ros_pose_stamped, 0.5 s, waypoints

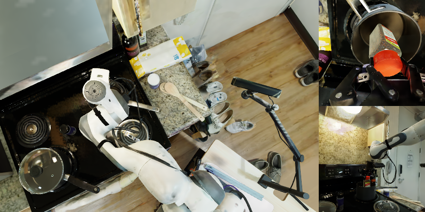R 730 -137 228, 30 -9 -95, 21 98 -2, 56. Camera 356 -84 1223, 12 -16 -98, -80 -60 0
pose: {position: {x: 0.7302, y: -0.1368, z: 0.2275}, orientation: {x: 0.103, y: 0.982, z: -0.027, w: 0.156}}
gripper: {position: 0.0561}

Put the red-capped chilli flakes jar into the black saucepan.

pose: {position: {x: 0.7309, y: -0.1323, z: 0.2039}, orientation: {x: 0.106, y: 0.980, z: -0.018, w: 0.170}}
gripper: {position: 0.0174}
